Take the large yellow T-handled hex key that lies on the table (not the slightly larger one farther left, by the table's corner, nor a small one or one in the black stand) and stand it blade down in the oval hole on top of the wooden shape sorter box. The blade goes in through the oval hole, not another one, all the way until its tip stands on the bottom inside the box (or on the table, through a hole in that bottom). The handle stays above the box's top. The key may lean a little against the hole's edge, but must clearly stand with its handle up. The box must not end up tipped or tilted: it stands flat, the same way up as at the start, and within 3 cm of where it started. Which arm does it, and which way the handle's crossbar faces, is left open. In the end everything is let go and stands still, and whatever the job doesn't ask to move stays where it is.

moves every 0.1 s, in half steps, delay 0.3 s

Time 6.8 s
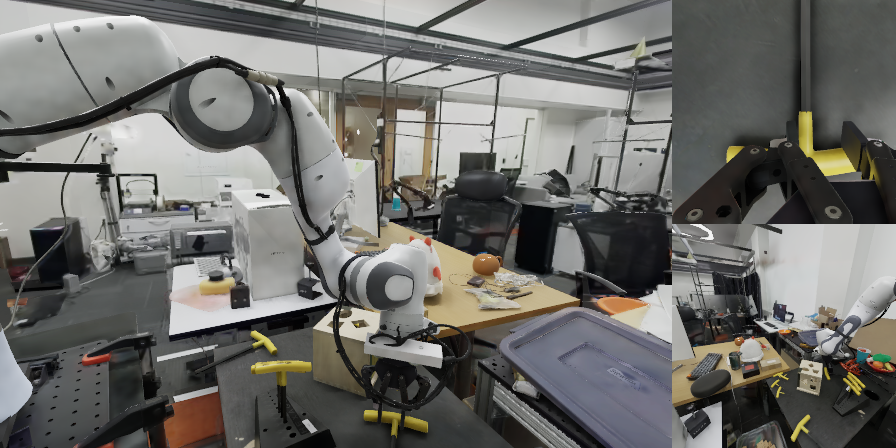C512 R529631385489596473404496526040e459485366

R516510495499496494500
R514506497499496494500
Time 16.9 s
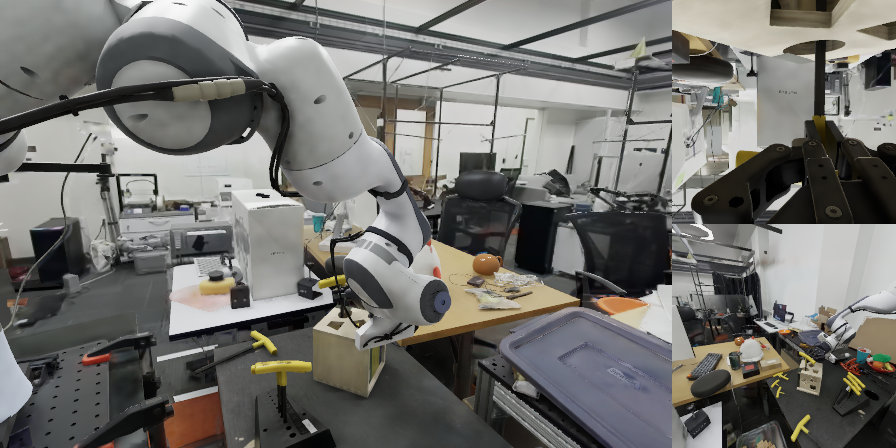C512 R506585442460532586409499458011e466479334

R500546500496496496490
R498544500496496496490
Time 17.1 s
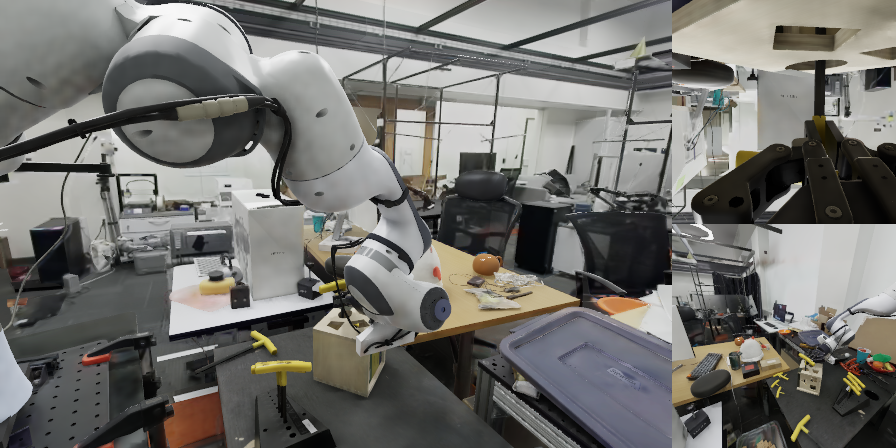C512 R506588442460532586409499458011e466481334

R498544498496496496490
R498544498494496497490
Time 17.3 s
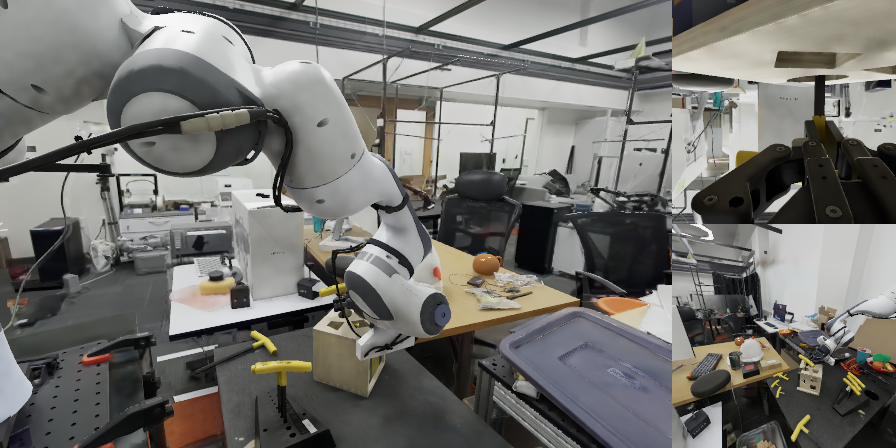C512 R507590443460532586409498459011e467483335

R496540496493496495490
R496534498493496495490
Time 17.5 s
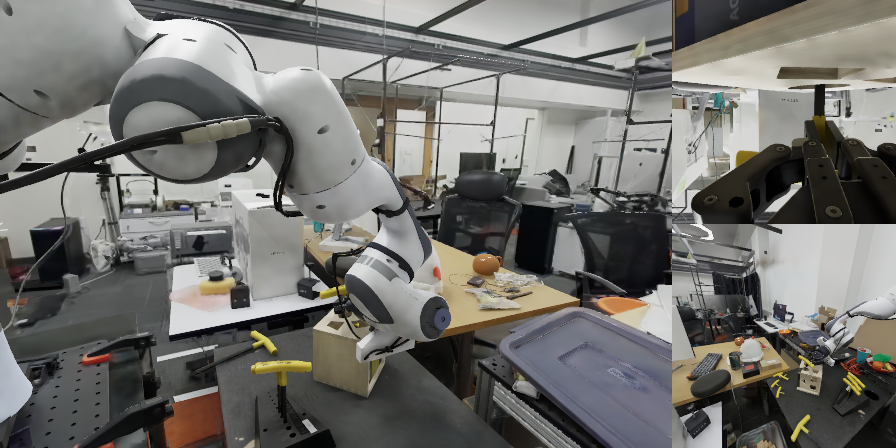C512 R507592443460531586409498459011e467485335

R496528498493496495490
R496526498494496497490
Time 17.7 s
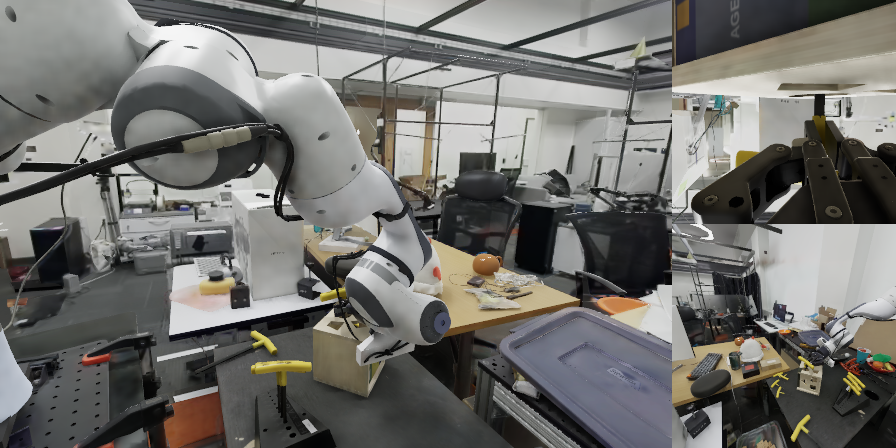C512 R507593443461531586409498459011e467486335

R496526498494496497490
R496526496494496497490
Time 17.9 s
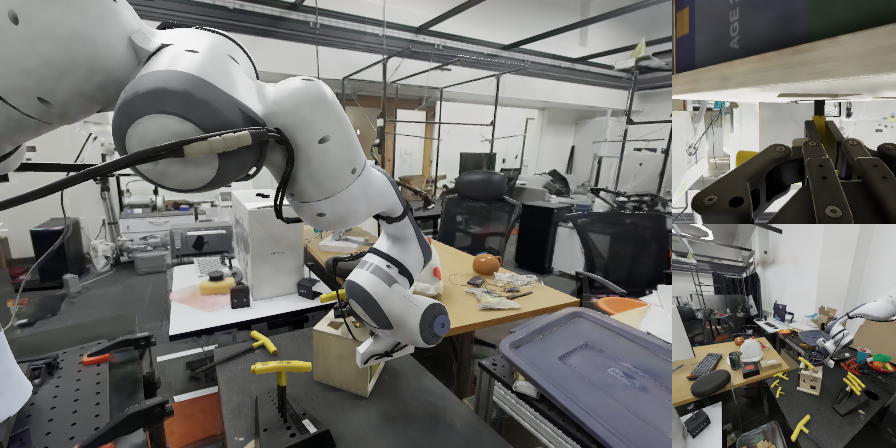C512 R507594443461531586409499459011e467486335

R496522498494496497490
R498516500
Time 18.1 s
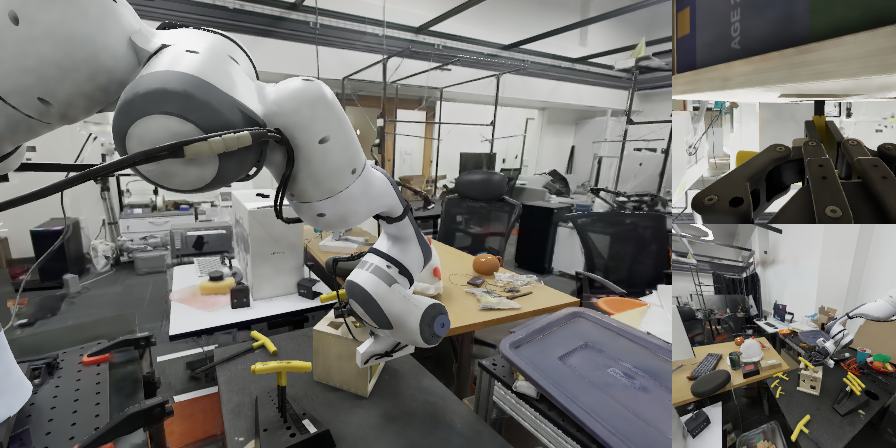C512 R507594443460532586409499459011e467486335

R500508500
hold
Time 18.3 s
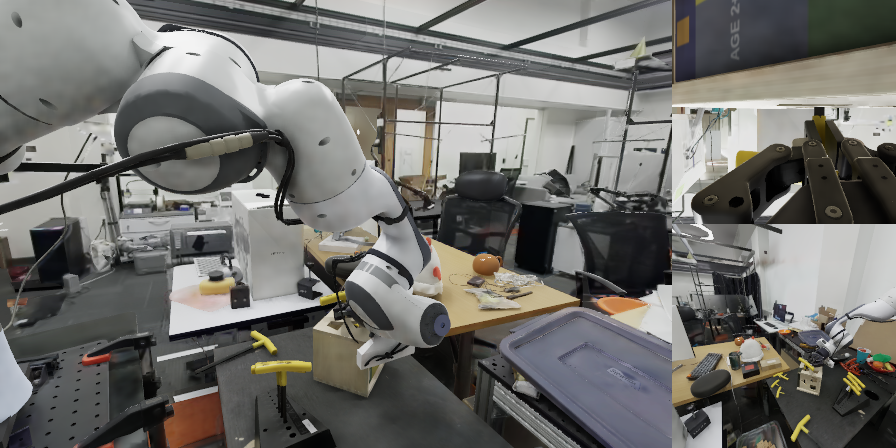C512 R506596442460533585409499458011e467487336

hold
hold
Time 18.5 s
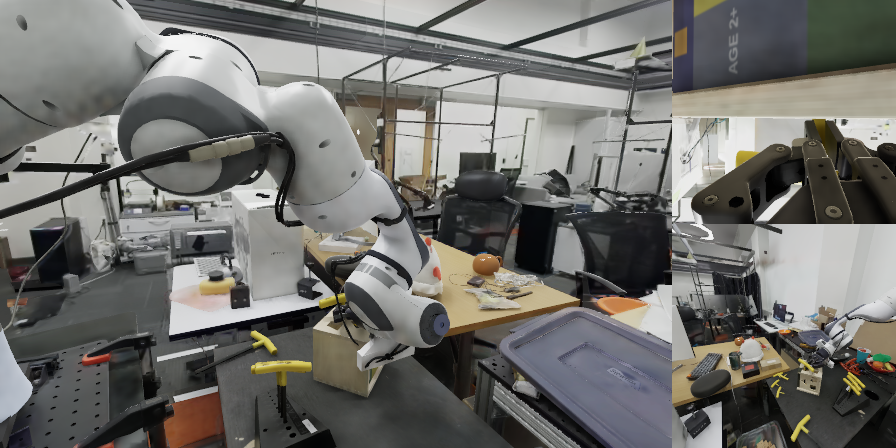C512 R506597443459534585410499457011e467487337

hold
hold
